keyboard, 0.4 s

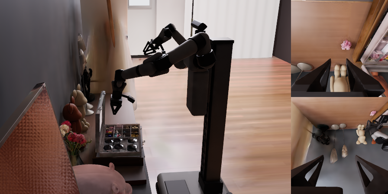R -2 439 2063, -78 62 -8, 8 -2 -100, 89. L -186 736 1759, -16 99 -4, 11 -2 -99, 43. Camera 838, 0 34 94, 100 0 0

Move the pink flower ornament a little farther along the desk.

L> d5 f16 s9 k2 z13
